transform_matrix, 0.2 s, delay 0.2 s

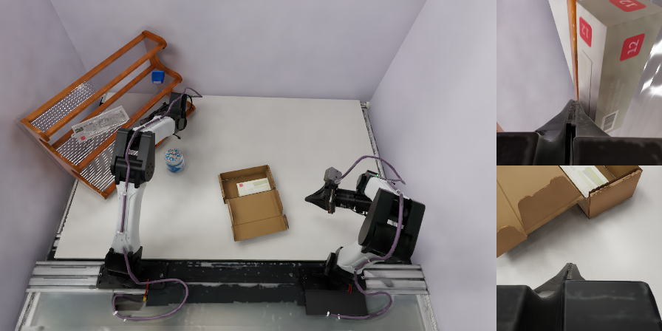R 233 -237 86, 30 91 -29, 95 -31 0, 0. L 555 358 62, 53 72 -45, -27 -37 -89, 0. Camera -184 1 969, 52 -4 -85, 0 -100 5
right matrix: 0.092 0.950 0.297 0.233 0.280 -0.311 0.908 -0.237 0.956 -0.001 -0.294 0.086; gripper: 0.000
left matrix: 0.804 -0.268 0.531 0.555 -0.595 -0.367 0.715 0.358 0.003 -0.891 -0.454 0.062; gripper: 0.000

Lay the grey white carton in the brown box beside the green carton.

right matrix: 0.090 0.951 0.297 0.233 0.279 -0.310 0.909 -0.236 0.956 0.001 -0.293 0.086
left matrix: 0.807 -0.285 0.517 0.540 -0.590 -0.359 0.723 0.347 -0.021 -0.889 -0.458 0.057
